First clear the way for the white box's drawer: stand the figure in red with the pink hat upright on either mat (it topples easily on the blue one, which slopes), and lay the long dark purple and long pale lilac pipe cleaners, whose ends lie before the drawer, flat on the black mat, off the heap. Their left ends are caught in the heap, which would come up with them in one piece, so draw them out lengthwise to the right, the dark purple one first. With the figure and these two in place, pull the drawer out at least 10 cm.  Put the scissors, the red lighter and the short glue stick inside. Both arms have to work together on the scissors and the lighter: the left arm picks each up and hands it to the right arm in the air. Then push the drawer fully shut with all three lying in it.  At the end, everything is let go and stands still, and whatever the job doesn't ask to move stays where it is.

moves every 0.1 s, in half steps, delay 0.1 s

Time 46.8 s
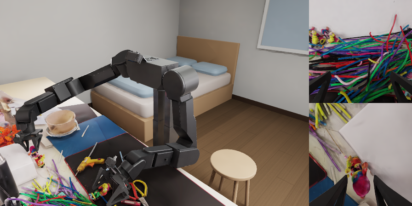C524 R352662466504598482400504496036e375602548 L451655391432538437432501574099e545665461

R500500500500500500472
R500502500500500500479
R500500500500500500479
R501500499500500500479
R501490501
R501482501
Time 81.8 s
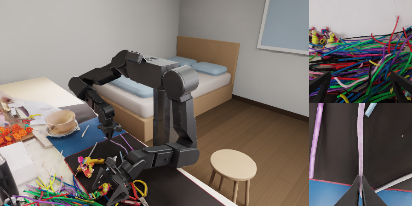C524 R438676509502600496438498422003e380610564 L451655391432538437432501574099e545665461

R520534499e504518474
R513526498e499508475
R506512497
R497506489
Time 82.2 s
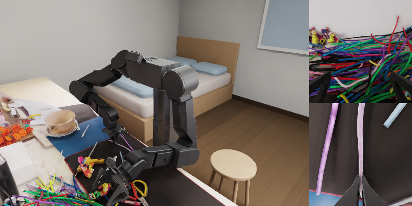C524 R443681511504600498438501422003e381614560 L451655391432538437432501574099e545665461

R501506490499500501520
R501506490499500501520
R502506491497498500516
R502504491
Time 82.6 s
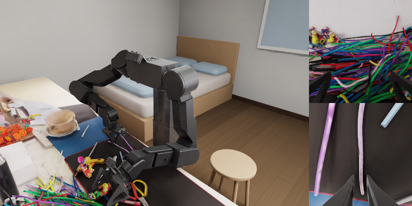C524 R442681510504600497438500422021e381614560 L451655391432538437432501574099e545665461

R501504496
R501502496
hold
R497486497
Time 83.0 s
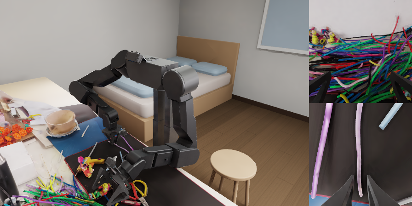C524 R442682510504600497438500422022e381614559 L451655391432538437432501574099e545665461

R494474497
R477452487493510499500
R466436481487520499500
R436438472476536503500e488438559
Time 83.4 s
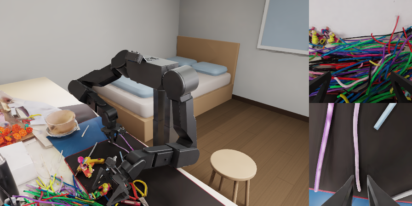C524 R441677508504600496436499424022e380611560 L451655391432538437432501574099e545665461

R426448468469546502500e495442574
R415456475469550502500
R418460472466552502500
R414470473467552500500
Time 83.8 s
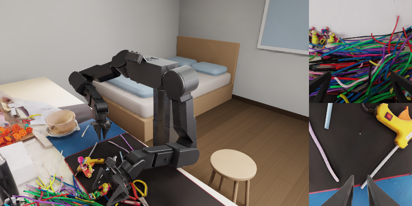C524 R426668500498596473414485451022e379602572 L451655391432538437432501574099e545665461

R415480478469550499500
R398494478472554499500
R386504478472554499500
R377510478472554501500
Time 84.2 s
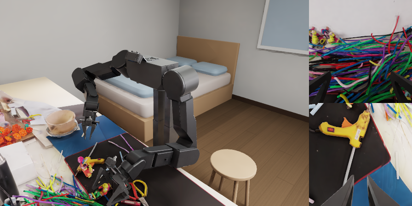C524 R408663492487587452403479489022e381599580 L451655391432538437432501574099e545665461

R373512480472556501500e518526522
R377514478472556499506e519540512
R380514475470556497506
R385510464469552499505
